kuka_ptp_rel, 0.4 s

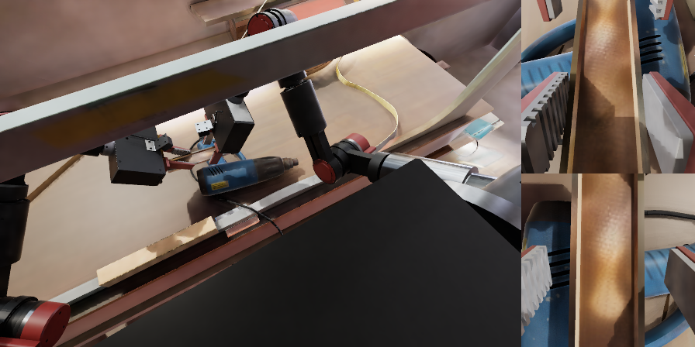R joints 144 -100 -92 -80 26 123 -55, 461 -94 120, 7 45 -89, 99 -16 0, 55. L joints -126 -104 125 -84 -50 89 46, 471 -32 117, -11 -73 -67, -99 16 0, 34. Torso joints 534. Base. Head -29 60. Camera 101 -29 613, 43 -24 -87, -50 -87 -1

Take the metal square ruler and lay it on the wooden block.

R: PTP_REL {A1 0.78, A2 0.64, A3 0.88, A4 -1.29, A5 0.30, A6 2.23, A7 0.03}
L: PTP_REL {A1 0.20, A2 0.10, A3 -0.01, A4 -1.04, A5 -0.09, A6 0.23, A7 0.02}
L: GRIP(0.0)
